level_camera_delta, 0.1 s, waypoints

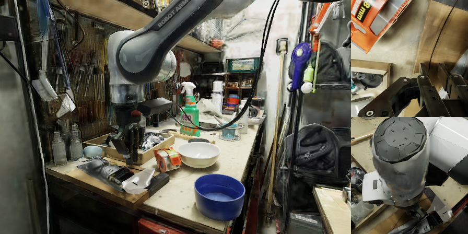R -131 225 517, 1 100 0, -34 1 -94, 23. Camera 273, 0 19 98, 100 1 0

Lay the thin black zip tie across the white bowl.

R498512500500500501499
